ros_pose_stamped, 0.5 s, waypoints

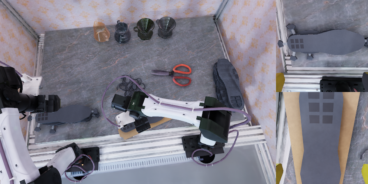R 143 -1 88, -1 2 -100, 95 30 0, 92. L 204 363 257, 22 6 -97, -4 -100 -8, 92. Camera -4 3 878, 33 -2 -94, -11 -99 -2
right_pose: {position: {x: 0.1430, y: -0.0014, z: 0.0875}, orientation: {x: -0.591, y: -0.807, z: -0.005, w: 0.011}}
right_gripper: {position: 0.0918}
left_pose: {position: {x: 0.2044, y: 0.3626, z: 0.2570}, orientation: {x: -0.993, y: 0.026, z: -0.112, w: 0.035}}
left_gripper: {position: 0.0919}

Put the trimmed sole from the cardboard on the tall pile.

right_pose: {position: {x: 0.1477, y: 0.0026, z: 0.0717}, orientation: {x: -0.595, y: -0.803, z: -0.018, w: 0.004}}
right_gripper: {position: 0.0930}
left_pose: {position: {x: 0.2045, y: 0.3627, z: 0.2573}, orientation: {x: -0.993, y: 0.026, z: -0.112, w: 0.035}}
left_gripper: {position: 0.0930}
